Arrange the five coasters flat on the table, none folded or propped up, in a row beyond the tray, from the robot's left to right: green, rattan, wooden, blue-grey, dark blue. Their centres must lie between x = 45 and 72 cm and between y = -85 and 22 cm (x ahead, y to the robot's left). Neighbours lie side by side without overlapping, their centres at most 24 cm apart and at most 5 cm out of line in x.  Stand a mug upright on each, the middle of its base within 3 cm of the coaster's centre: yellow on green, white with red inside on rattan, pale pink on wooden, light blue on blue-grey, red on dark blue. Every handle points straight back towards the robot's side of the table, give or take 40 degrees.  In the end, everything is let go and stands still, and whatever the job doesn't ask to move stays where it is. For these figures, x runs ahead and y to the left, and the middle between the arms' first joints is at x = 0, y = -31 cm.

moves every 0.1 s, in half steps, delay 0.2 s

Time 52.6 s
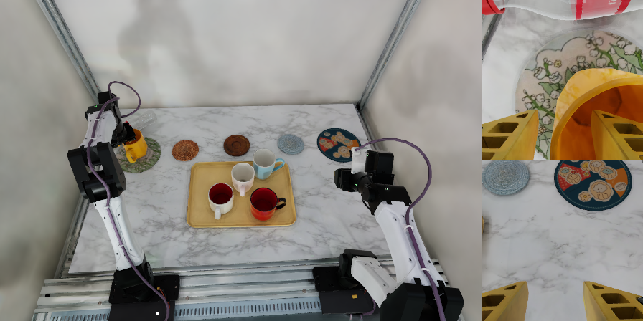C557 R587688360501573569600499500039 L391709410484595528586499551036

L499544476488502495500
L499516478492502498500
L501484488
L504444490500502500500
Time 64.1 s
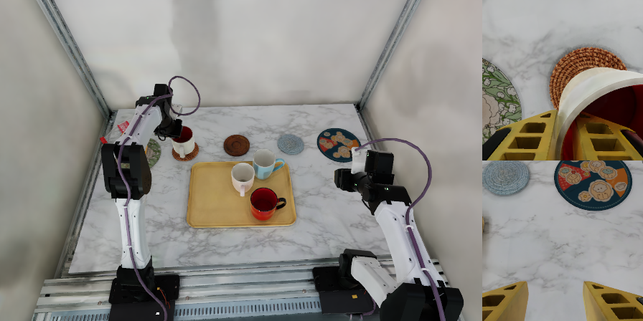C557 R587688360501573569600499500039 L439707415501595531599503488008

L502508510500508492493
L502506510500508492493
L502506510500506494493
L502506510500506494493
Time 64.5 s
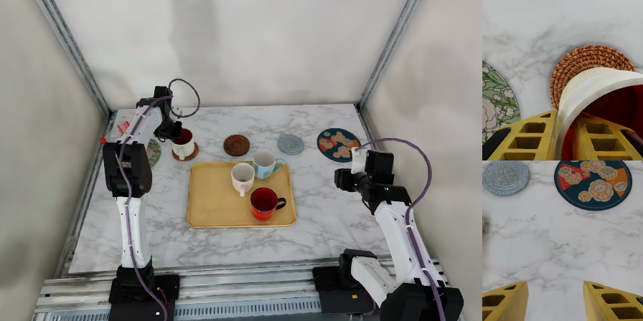C557 R587688360501573569600499500039 L439708415502595530599502487008

L500506510500506494493
L500504508500506494493
L500502506500504496493
L504500502
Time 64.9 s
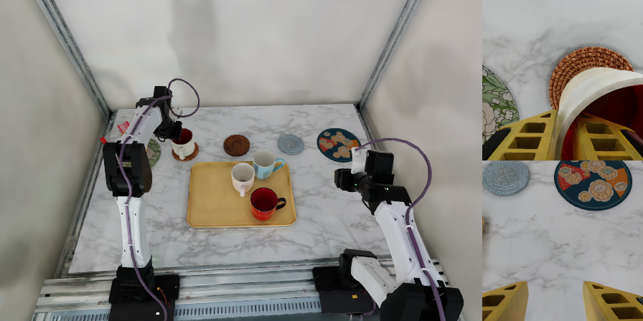C557 R587688360501573569600499500039 L439709416504595530599500485008

L504498500
L504500498
hold
hold
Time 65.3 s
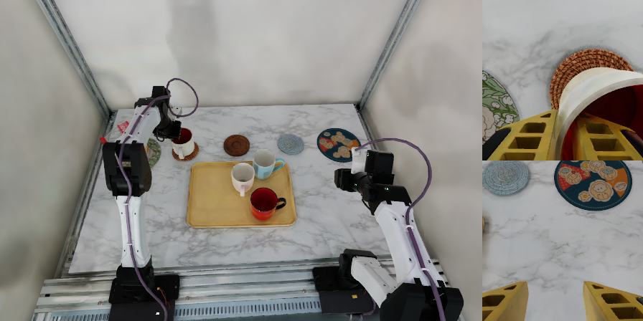C557 R587688360501573569600499500039 L439709417506595530599499484008

hold
L502502504
L504506510
L503514514
L503524514
L504530506
L504532504
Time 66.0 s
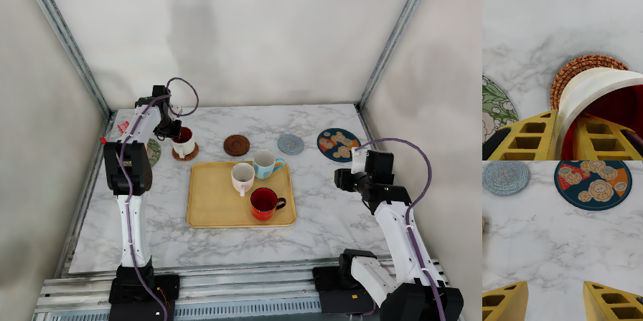C557 R587688360501573569600499500039 L439710418506595530599499484008

L504524504
L504526500
L503536488494500500493
L503546478488500499493
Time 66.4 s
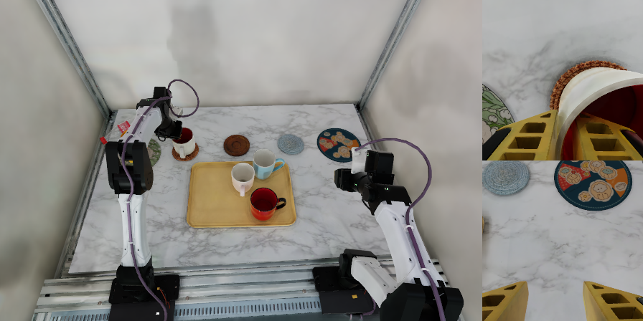C557 R587688360501573569600499500039 L439712420506595532599499484008

L503542478488500499529
L503538480488500499529
L501538478488500501522
L499540476486498501500
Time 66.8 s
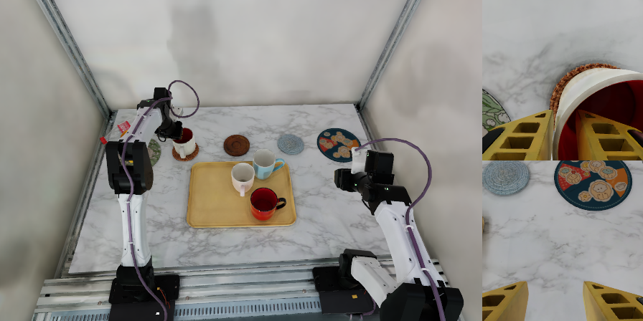C557 R587688360501573569600499500039 L439712420506594533599499484025

L499540476486498503500
L499540476486498503500
L499538476486498503500
L497518478490498502500
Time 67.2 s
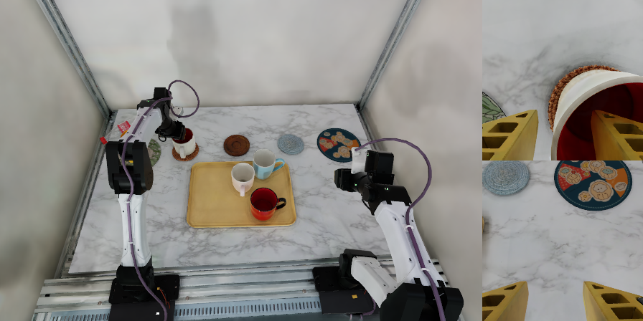C557 R587688360501573569600499500039 L439713420507594533599498484036

L495490482496498502500
L495442488502498500500
L496404490508498500500
L511370484514500499500
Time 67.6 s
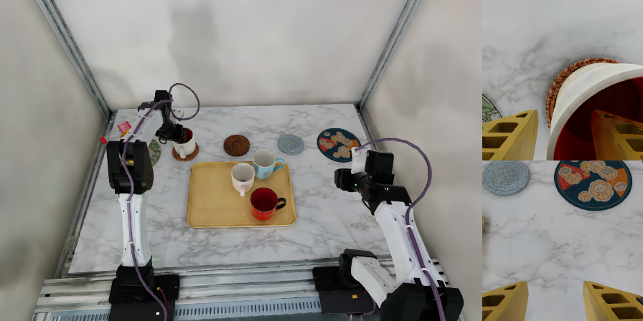C557 R587688360501573569600499500039 L439715419507595530599498484036

L523340481522502499500
L560342459528504497500
L595356440530506497500
L622392421526508497500
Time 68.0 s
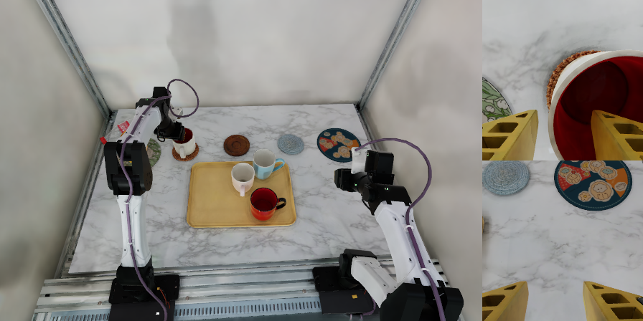C557 R587688360501573569600499500039 L441705416507594532599498483036

L627416428528506497500
L617430437528502497500
L605428441530498495500
L603418447534496494500
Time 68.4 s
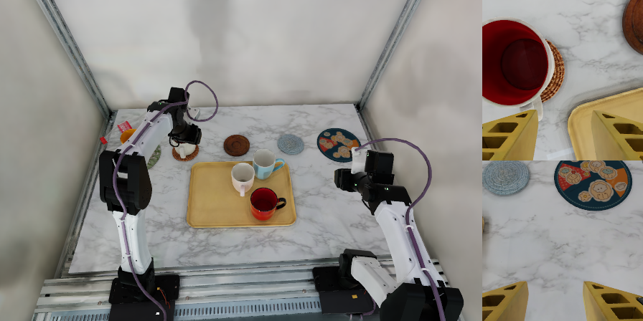C557 R587688360501573569600499500038 L464697400513593536596497473036

L603414447536496494500
L598420450534496494500
L590428454532494491500
L572444463528492491500
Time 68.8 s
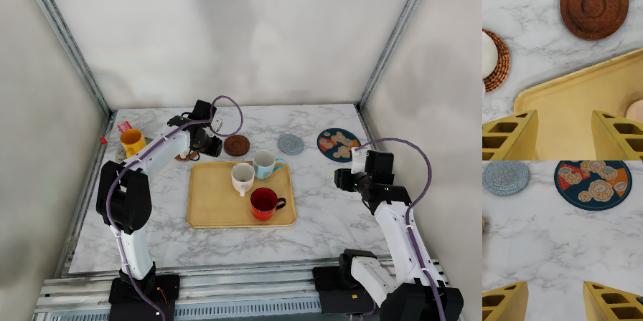C557 R587688360501573569600499500038 L483692388516589542594499466036

L559454469524490493500
L543462480522488493500
L535466486522488493500
L520468495520488493500
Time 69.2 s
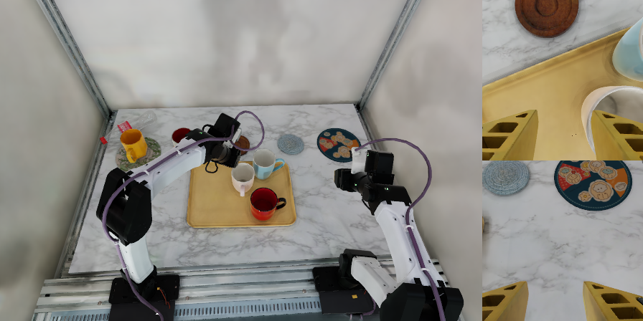C557 R587688360501573569600499500039 L495693381518587546593500464036

L512464501520488493500
L504454510518488491500
L497450512518490491500
L495450512516490493500
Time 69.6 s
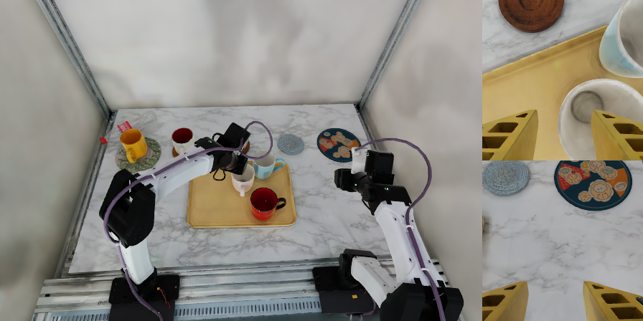C557 R587688360501573569600499500038 L500696377517586547594501465036

L496450510516492493500
L496450510516492495500
L496450510516492495500
L496456508514494495500
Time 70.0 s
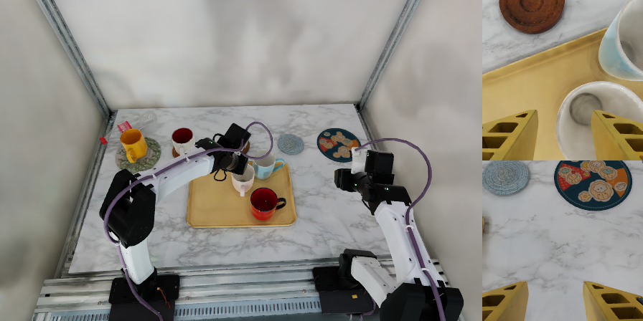C557 R587688360501573569600499500038 L500695378517586548594501466036

L498466506510496494500
L500484504506498498500
hold
L500508500
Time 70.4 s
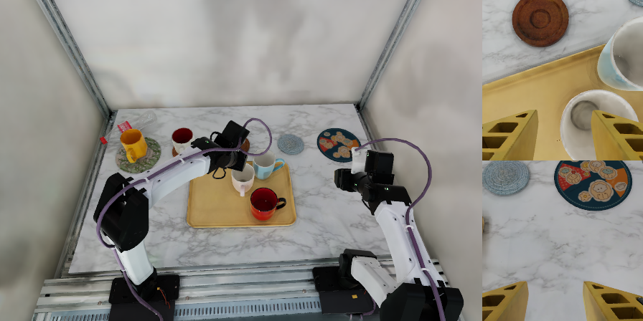C557 R587688360501573569600499500038 L499688379518581555595500469036

L500508498
L500508498
L500508498
L500506500
L502506500
L502506500
L502506500
L502506500
L500506500
L500504500
L500504500
L500504500
L502504500
L500504500
L502518500
L502530500
L502550500
L502560502
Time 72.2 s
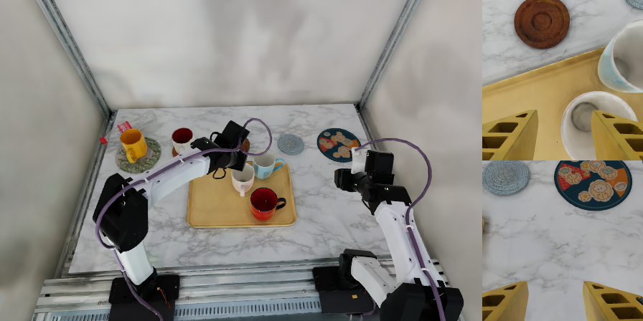C557 R587688360501573569600499500038 L499690379517582555595501469036

L504560504
L506554506
L508544508
L508538508504500494500
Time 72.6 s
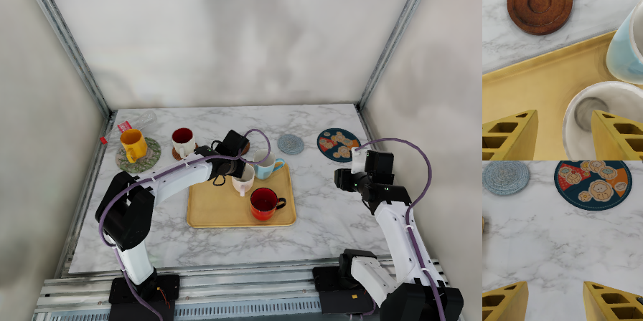C557 R587688360501573569600499500038 L498699378516583553595502469036

L508528510
L508520508
L510510508
L510506504
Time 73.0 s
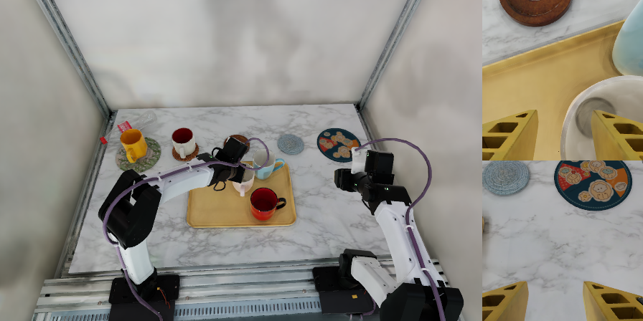C557 R587688360501573569600499500038 L498705378516583554595501470036

L510504502500502498493
L508504500500500500493
L508504498498500500489
L506502500500500500493
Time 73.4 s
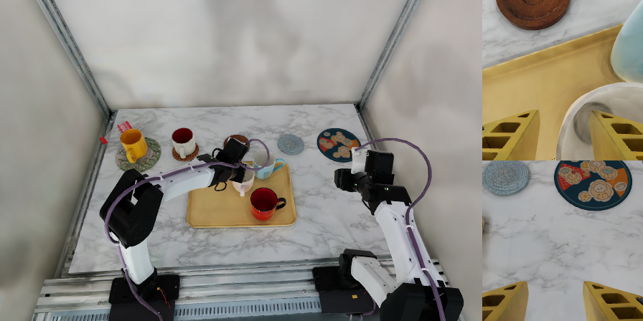C557 R587688360501573569600499500038 L499706379517582555595501469030

L504502502
hold
hold
hold
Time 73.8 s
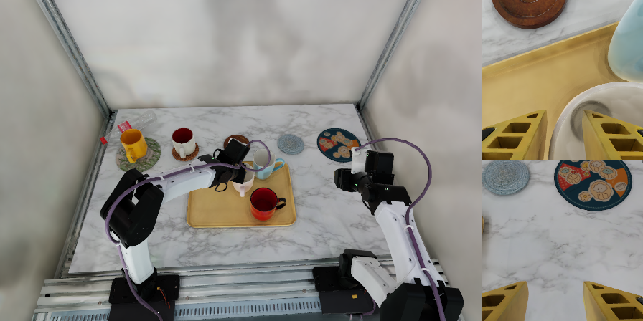C557 R587688360501573569600499500038 L500706378517582555595501469023

L500498502500500498477
L500498502500500498477
L500498502500500500485
L500498502500500500485
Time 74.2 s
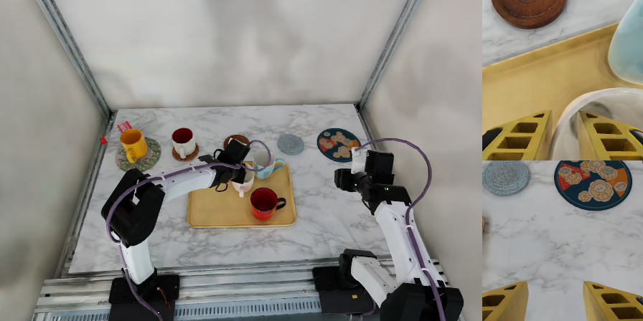C557 R587688360501573569600499500038 L500706378517582555595501469016

L500498502500500500485
L500482502
L500464502
L500446502
L498432502500500500487
L498432502502500498490
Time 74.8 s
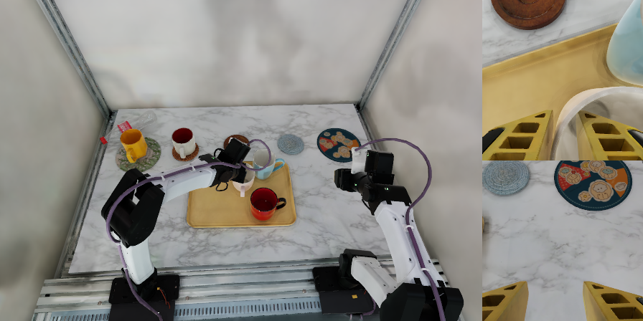C557 R587688360501573569600499500038 L500705378517582554595501469012

L502428506504500494490
L506434510508500492490
L506438510508500492490
L507440512510500490490
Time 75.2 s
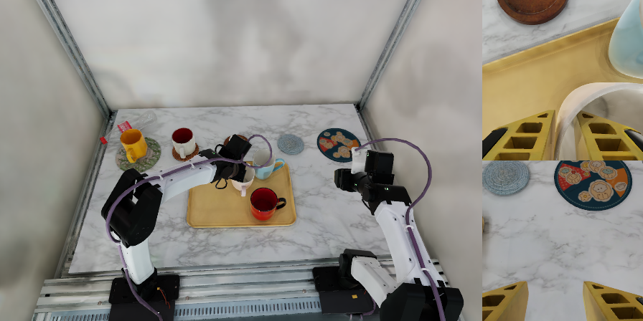C557 R587688360501573569600499500038 L499704377514585551595503469012

L509440514510500490490
L509438514513500489490
L509438516513500489490
L509444514513500489490
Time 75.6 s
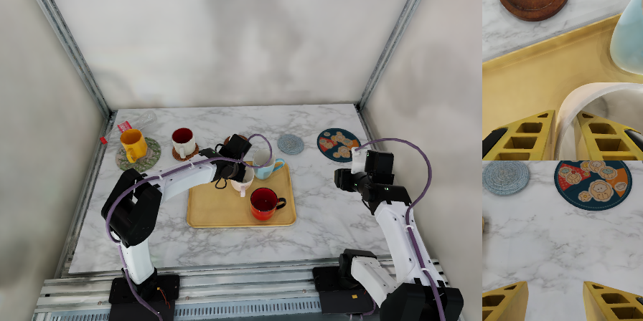C557 R587688360501573569600499500038 L499703377514585550595503469012

L508452508510500490490
L506462504508500492490
L504476504504500494490
L502492502
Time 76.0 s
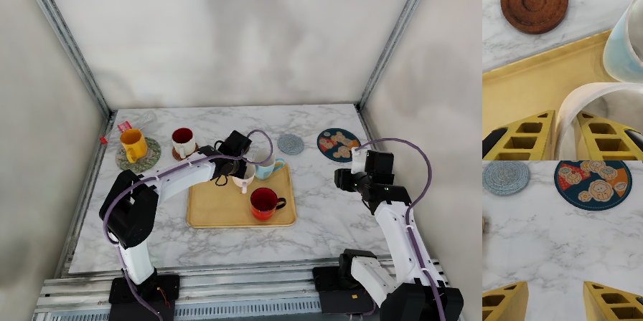C557 R587688360501573569600499500038 L500697378517583554595501469012

hold
L502506498
L502506498
L502506498
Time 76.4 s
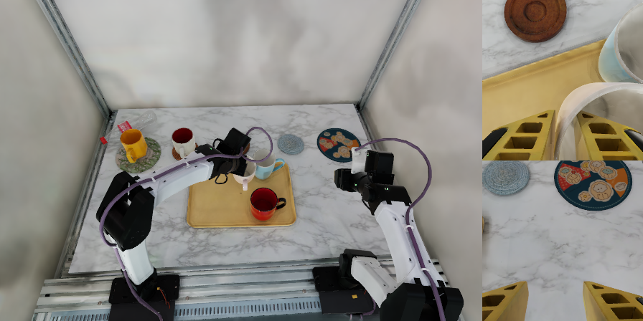C557 R587688360501573569600499500038 L501695378518582555595500469011

L502506498
L502506498
L500506498
L500506500
L500506500
L500506500
L500504500
L500504500
L500504500
L500504500
L488502505
L477500513
L449496532
L422490547
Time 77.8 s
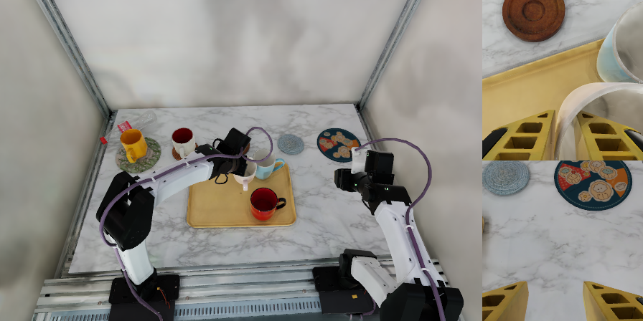C557 R587688360501573569600499500038 L501695378518582554595499469011

L403482574502504504490
L400476592504508504490
L441472615504512504490
L486478636504516502490
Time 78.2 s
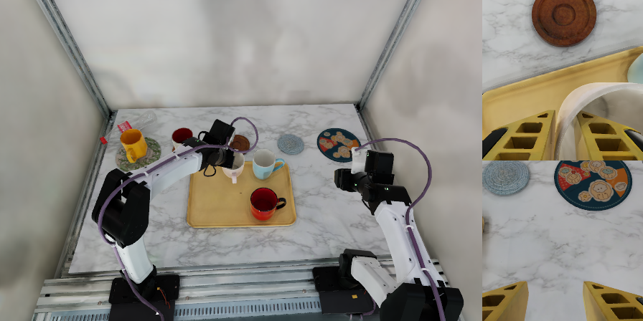C557 R587688360501573569600499500038 L485695389516583554597499474011

L540508626498518504490
L568534599492518506490
L567554569488514507490
L562562555488512507490
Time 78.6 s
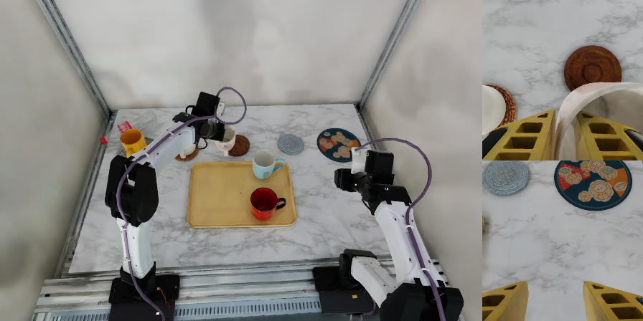C557 R587688360501573569600499500038 L485689413518579559596498473011

L544566536490510506490
L527568529492508506490
L511564517492508506490
L509552514494506504490
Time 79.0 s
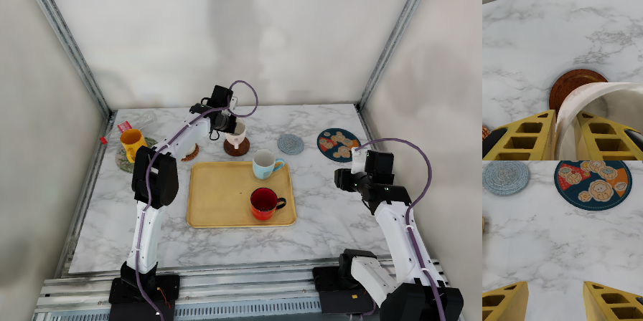C557 R587688360501573569600499500038 L493696421518580556596499470011

L508534510498508504490
L510520508500508502490
L510514508500508502490
L510514508500506502490
